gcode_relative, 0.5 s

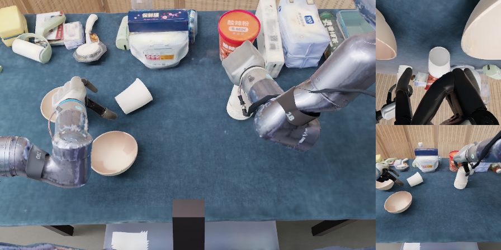R 443 -138 110, 0 -2 -100, 94 34 -1, 57, tips -31 85 131, -36 138 136, -35 79 81, -47 80 67, -56 85 47. L 413 220 77, 42 -65 -63, 80 60 -7, 93, tips 29 68 137, 39 154 135, 33 87 75, 49 84 63, 61 85 46. Camera -1 0 701, 49 1 -87, 0 -100 -1

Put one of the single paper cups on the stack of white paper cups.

T1 G91 G1 X-0.1 Y-0.4 Z-0.6 A0.0 B0.4 C0.3 S99.4
T1 M100 (thumb) -2.9 -17.4 8.5
T1 M100 (index) 3.1 13.9 -0.3
T2 G91 G1 X0.0 Y-5.4 Z-5.0 A2.8 B-4.0 C0.0 S86.5
T2 M100 (thumb) -0.2 1.8 -0.6
T2 M100 (index) 0.4 -1.9 0.3
